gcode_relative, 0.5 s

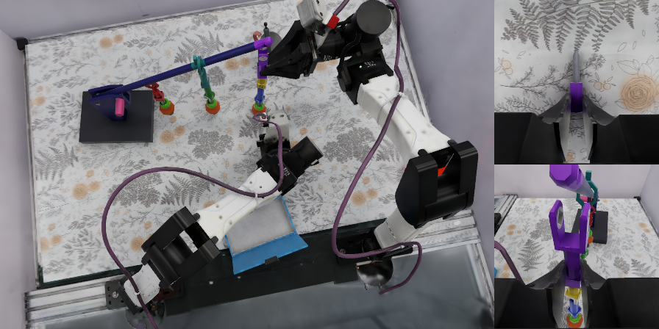R 416 -78 290, -2 100 0, 100 2 1, 15. L 296 -88 18, 64 0 -77, 0 -100 0, 13. Camera 116 9 883, 18 -3 -98, -18 -98 0

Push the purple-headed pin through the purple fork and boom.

T1 G91 G1 X0.0 Y0.0 Z0.0 A0.0 B0.0 C0.0 S0.0
T2 G91 G1 X-3.0 Y1.6 Z63.0 A-6.0 B1.6 C-2.3 S0.0
